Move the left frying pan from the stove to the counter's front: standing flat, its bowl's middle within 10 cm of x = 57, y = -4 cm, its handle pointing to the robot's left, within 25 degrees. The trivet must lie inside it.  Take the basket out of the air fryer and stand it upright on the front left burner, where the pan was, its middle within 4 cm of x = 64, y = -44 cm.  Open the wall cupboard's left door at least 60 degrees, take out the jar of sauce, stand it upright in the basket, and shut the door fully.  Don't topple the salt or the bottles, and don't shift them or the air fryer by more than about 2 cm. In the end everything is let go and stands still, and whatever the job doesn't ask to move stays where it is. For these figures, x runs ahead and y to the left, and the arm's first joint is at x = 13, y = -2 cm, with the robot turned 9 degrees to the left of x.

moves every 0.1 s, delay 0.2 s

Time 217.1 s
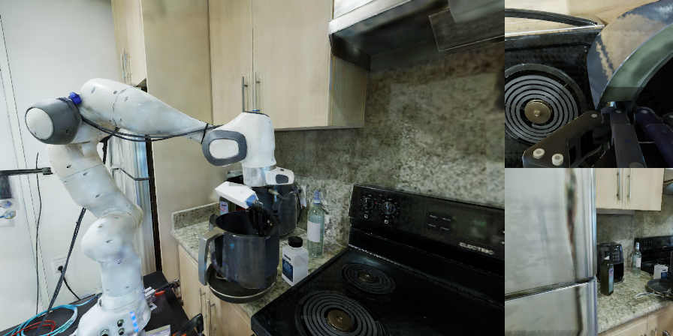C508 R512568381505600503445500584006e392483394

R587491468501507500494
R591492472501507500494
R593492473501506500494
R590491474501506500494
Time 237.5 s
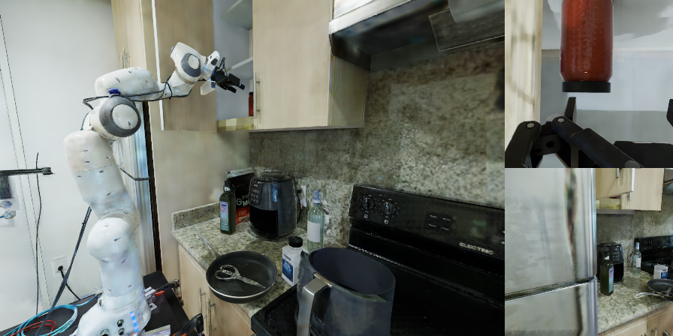C508 R486435533577539550446500584086e392482415

R499501499
hold
hold
hold
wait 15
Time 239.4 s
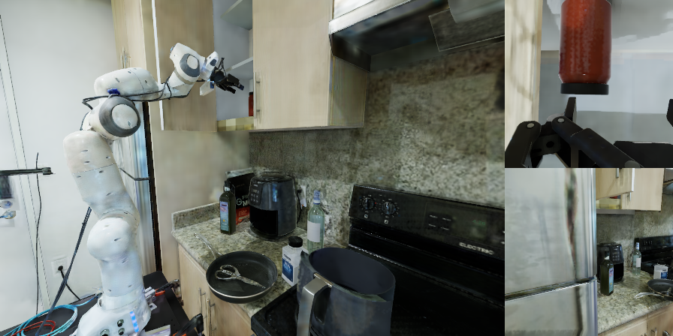C508 R486436533578539549446500584086e392482415

hold
R503500500501505500500
R506501500501510500500
R510502501500516501500
R514502504500520502500
R519498505501522502495
R525496505503523503495
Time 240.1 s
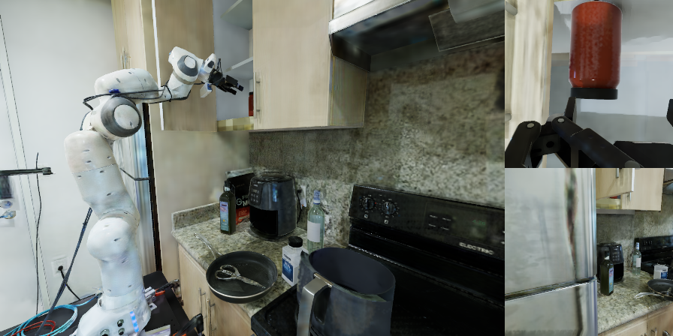C508 R486438531585539536460503592086e394483418

R534497507505518504500
R541503510506513506500
R500500500500500500500
R500500500
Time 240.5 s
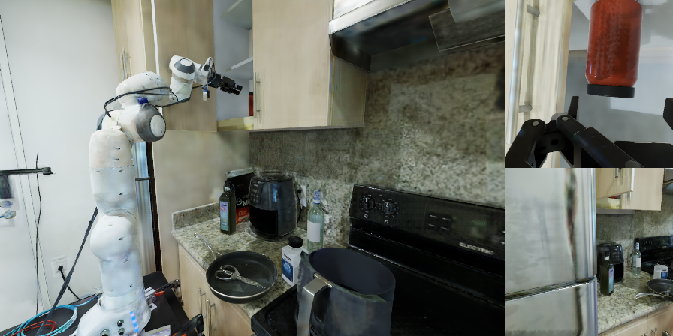C508 R489437531592536518479506598081e403484425

R499503502
R501503501
R502503501
R503502501
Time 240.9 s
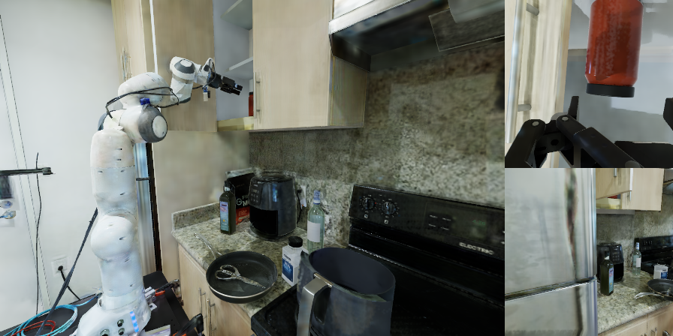C508 R488437531592535517480506598081e403485425

R503502500
R502502500
R502501501
hold
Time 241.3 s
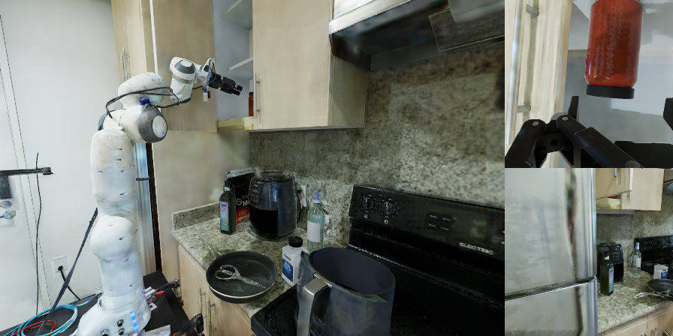C508 R489437531592535517480506598081e403485425

hold
hold
hold
hold
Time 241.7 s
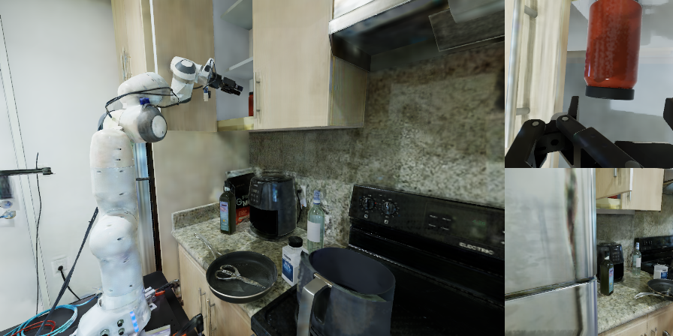C508 R489437531592535518479505598081e403485425

hold
R506501500500500501460
R511502501501501502460
R518504503502502504470
R524505505503502505480
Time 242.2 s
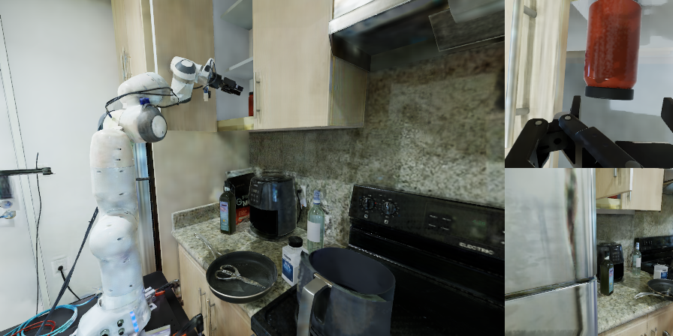C508 R489437531592536518479505598069e404485426

R528504506504503506511
R529505508504503507521
R529506510504502506532
R528508511504502506525
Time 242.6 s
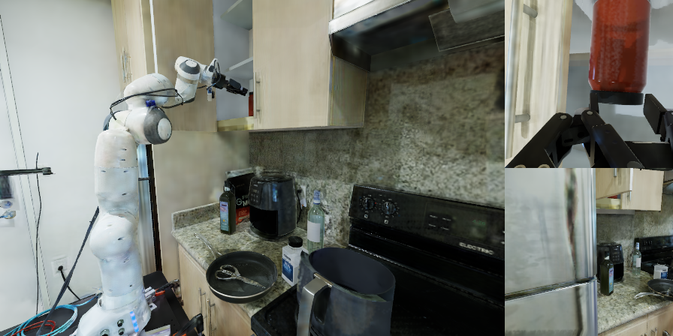C508 R496438531591538516482503598055e408486428

R529509511503501505517
R528509509501501504508
R525509508500501503500
R521508507
